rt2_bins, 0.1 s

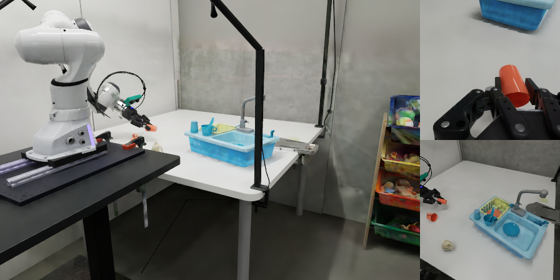R 596 174 77, 21 -83 -52, -97 -24 0, 40. Camera -643 -901 468, 84 47 -28, 49 -87 0

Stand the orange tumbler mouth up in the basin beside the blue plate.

0 127 112 138 134 129 117 253
